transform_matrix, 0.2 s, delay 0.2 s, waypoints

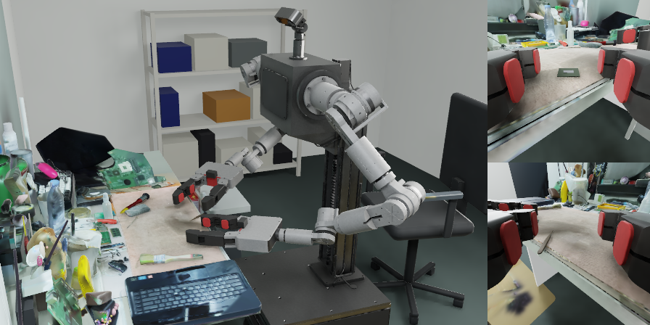R 489 -27 51, 70 70 -13, 71 -70 -1, 106. L 503 150 29, 80 -60 -8, -61 -79 -6, 106. Base. Camera 837 1703 850, -29 -89 -34, -95 31 0
right matrix: 0.097 0.710 0.698 0.489 0.087 -0.704 0.705 -0.027 0.992 -0.008 -0.130 0.051; gripper: 0.106
left matrix: 0.028 -0.606 0.795 0.503 -0.094 -0.794 -0.601 0.150 0.995 -0.058 -0.079 0.029; gripper: 0.106
base: 0.000 0.000 0.000

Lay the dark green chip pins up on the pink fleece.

right matrix: 0.085 0.714 0.695 0.489 0.088 -0.700 0.709 -0.027 0.992 0.001 -0.123 0.051
left matrix: 0.033 -0.599 0.800 0.502 -0.102 -0.798 -0.594 0.150 0.994 -0.063 -0.087 0.024
base: 0.000 0.000 0.001
